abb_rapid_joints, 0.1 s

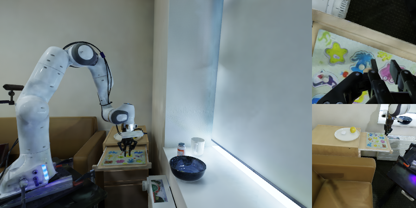R joints -10 25 -2 -137 -1 160 -74, 468 -92 32, -6 1 -100, -88 47 5, 27. Camera -204 -851 506, 79 60 -13, 61 -79 0
MoveAbsJ [-9.6,25.4,-1.7,-137.0,-0.6,159.8,-74.3], vmax, fine, tool0;
g_MoveTo 27.4;

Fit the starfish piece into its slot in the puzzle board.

MoveAbsJ [-13.1,21.1,-7.1,-133.6,4.8,150.6,-63.8], vmax, fine, tool0;
g_MoveTo 26.9;
